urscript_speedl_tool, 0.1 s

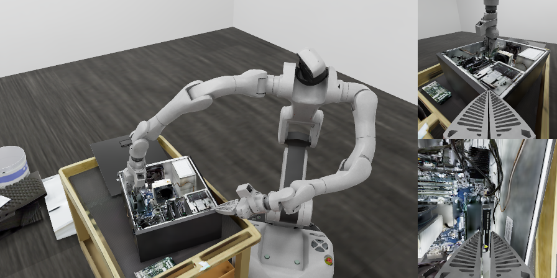R -370 1235 1329, -21 98 7, -90 -17 -39, 19. L 39 1150 1142, -79 50 35, 40 0 92, 0. Base. Head -53 44. Camera 1347, 0 56 83, 100 0 0

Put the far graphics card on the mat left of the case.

speedl(in_tool([-0.003, 0.008, -0.008, 0.00, 0.00, 0.00]), a=5) # right
rq_move(255) # right
speedl(in_tool([0.000, 0.000, 0.000, 0.00, 0.00, 0.00]), a=5) # left
rq_move(255) # left
set_base([0.000, 0.000, 0.00])
set_head([0.00, 0.00])
